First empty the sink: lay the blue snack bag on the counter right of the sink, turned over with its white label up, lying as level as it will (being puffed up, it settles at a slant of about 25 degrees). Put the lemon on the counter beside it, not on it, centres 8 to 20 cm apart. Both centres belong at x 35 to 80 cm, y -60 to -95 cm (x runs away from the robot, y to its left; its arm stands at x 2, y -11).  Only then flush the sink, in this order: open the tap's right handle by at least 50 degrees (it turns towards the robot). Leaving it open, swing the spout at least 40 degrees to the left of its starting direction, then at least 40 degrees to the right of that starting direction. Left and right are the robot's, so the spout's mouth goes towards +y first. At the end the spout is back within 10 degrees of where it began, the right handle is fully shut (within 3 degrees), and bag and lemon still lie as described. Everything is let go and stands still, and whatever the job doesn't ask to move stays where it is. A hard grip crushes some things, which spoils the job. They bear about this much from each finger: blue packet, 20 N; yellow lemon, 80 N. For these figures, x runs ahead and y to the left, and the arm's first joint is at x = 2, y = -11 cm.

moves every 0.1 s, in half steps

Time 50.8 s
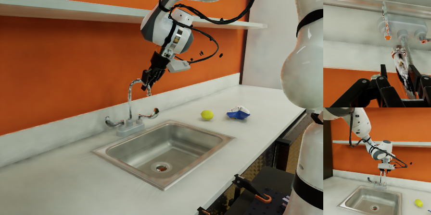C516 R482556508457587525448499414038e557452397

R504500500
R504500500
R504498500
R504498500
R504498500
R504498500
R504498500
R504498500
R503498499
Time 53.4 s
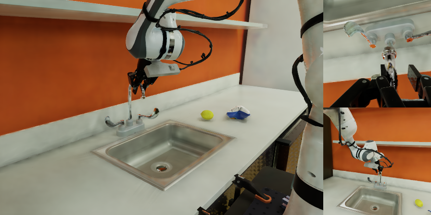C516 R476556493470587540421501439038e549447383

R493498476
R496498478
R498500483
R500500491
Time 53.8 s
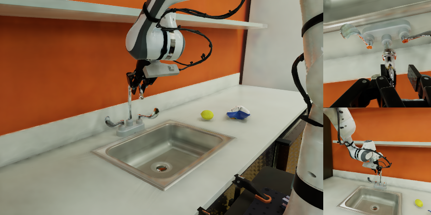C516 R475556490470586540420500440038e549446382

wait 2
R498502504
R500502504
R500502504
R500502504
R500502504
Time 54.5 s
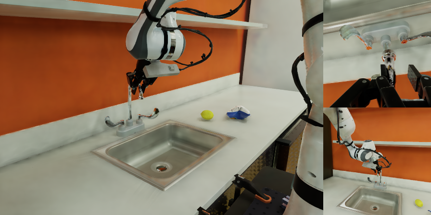C516 R475556489470586540420500440038e550445381

R500502504
R500502504
R500502504
R501502507500500500514
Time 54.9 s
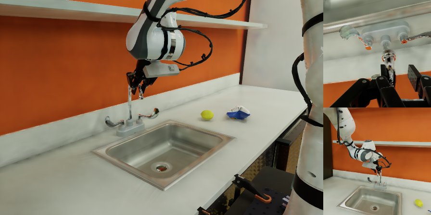C516 R475556489469586540420500440039e550445381

R502502508500498500514
R509500505500496500512
R516498504501494498500
R529490488501492498500
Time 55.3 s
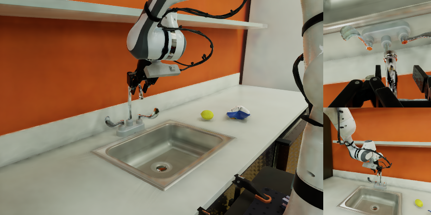C516 R476556490469586540421500439052e551445382

R542484472501492498500
R558474447500492500500
R571466427
R581474430
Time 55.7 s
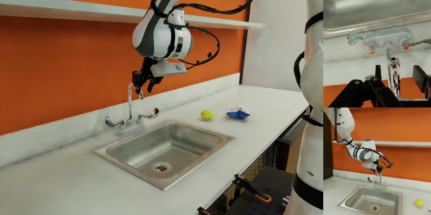C516 R482555485469587539422500438052e555442379

R585484439
R584510474501494498500
R580532507503492495500
R562552549505478487500
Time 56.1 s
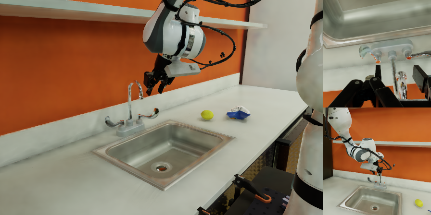C516 R493556482469587538424501436052e560440376

R545566578509466480500
R518574607512450470500
R493580628513438464500
R477584624510440464500
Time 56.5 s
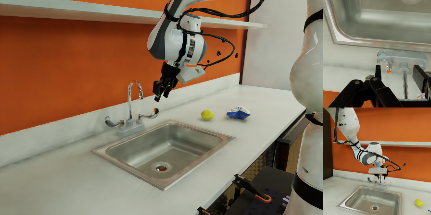C516 R498564493474590536441514420052e557445385

R472588616509446466500
R474588591506462476500
R479588568504474484500
R485578549503484490500
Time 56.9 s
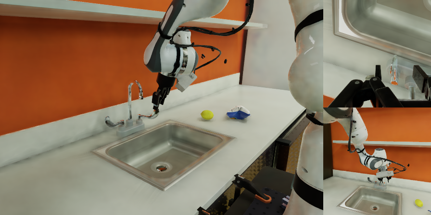C516 R495577503478591534458522412052e551454396

R489566537503490495500
R493546535505488496500
R493532535505484496500
R497518544510468490500
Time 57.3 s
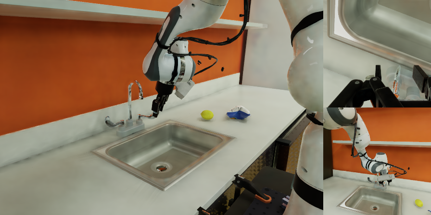C516 R494584506478592533463523410052e549459402

R501508553513456484500
R502504564518438478481
R500504572520424472481
R494508576520414467483
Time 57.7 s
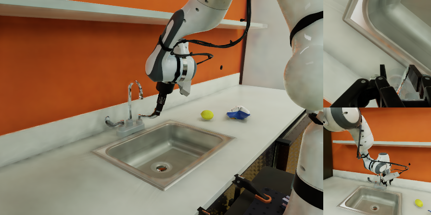C516 R495584512478591534494534406036e552462406

R487508579520410467493
R478508579521412468500
R473508576520416470500
R469508567520422472500
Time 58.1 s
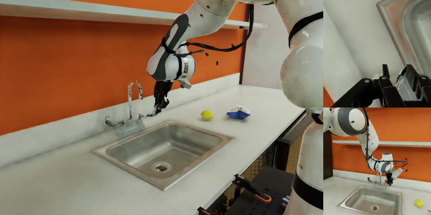C516 R494584520478591534534540415032e554467411

R468510560516428474500
R468510551514440478500
R470510543512450482500
R475508534509462487500
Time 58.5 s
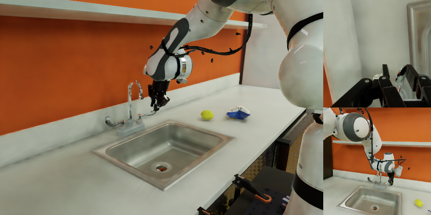C516 R490584527478591535564540434032e555472415

R481508526506472489500
R487508520503482495500
R490508515500488496500
R493508512499492497500
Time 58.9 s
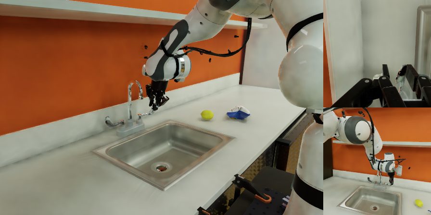C516 R489584528478591535570540440032e555474416

R495508509499494497500
R495508509501494498500
R496508507
R497508505
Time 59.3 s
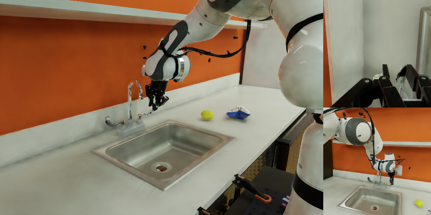C516 R488584529478591534571539442032e555475417

R499506502
hold
hold
hold
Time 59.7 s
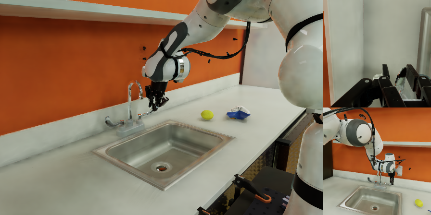C516 R488585530478591534572539442032e555476417

R499498497
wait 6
R498498499500498500500
R496498500501494498500
R495498502502490496500
R493498505503488495500
R494498506502492496500
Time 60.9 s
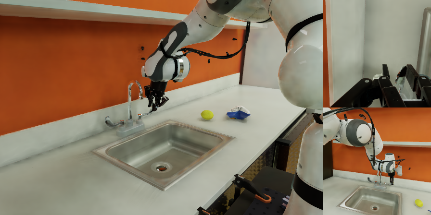C516 R488585530478591534574539445032e554476417

R497498505501494498500
R497500505
R497500505
R499502506
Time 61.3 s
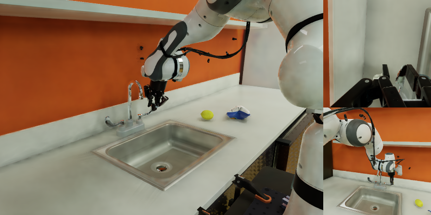C516 R487585530478592534576538447032e554476417

R499502506
R499502506
R499502506
R499502506
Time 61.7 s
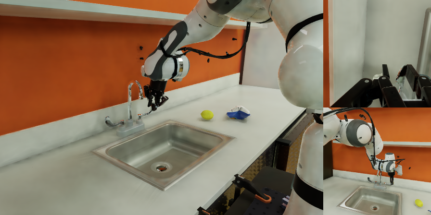C516 R487585530478592533576538447033e555477417

R499502506
R499502506
R499502506
R500502504
R496500507503498499500
R494500508504494497500
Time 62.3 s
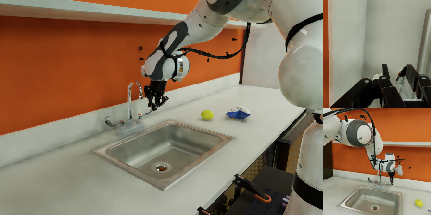C516 R487585530478592533576537447033e555477418

R491500509505490496500
R490500510505488496500
R490500510504490497500
R490498510504494500500
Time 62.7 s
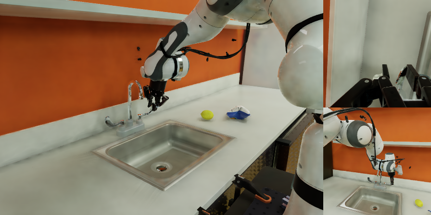C516 R487585530479592533580535451033e555477418

R488498510
R488498510
R488496510
R488496510
R488496510
R488496510
R488496510
R488496510
R488496510
R488496510
R488496510
R492496507503502504523
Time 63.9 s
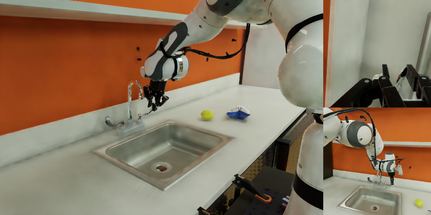C516 R487585530479592533580535452034e555478418

R493496505502506505523
R500490500498516508521
R511486488495524509512
R517456477494524511500
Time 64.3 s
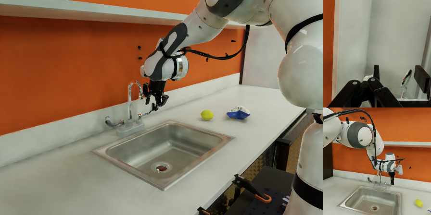C516 R486584532478591534577538449056e555478418

R520430470494522508500
R536402454494516506500
R549386433494512503500
R569390408491510500500
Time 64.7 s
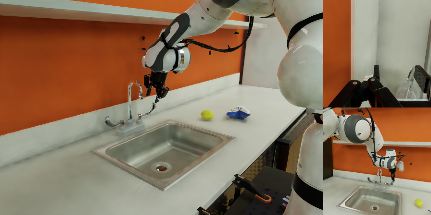C516 R488572533476590537573542446056e557472415

R587402388490508497500
R583428388488506496532
R572452395488504496532
R553476413490504497530
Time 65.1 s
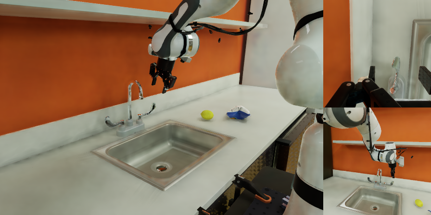C516 R496561526477590537572542444072e562460408

R538492429492502498521
R528500443492502498512
R524502451494502499500
R522500459494502499500
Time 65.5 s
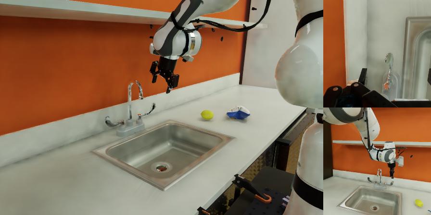C516 R497561522477591536572540443088e563457405

R521498461
R519498465
R515502467
R512508473
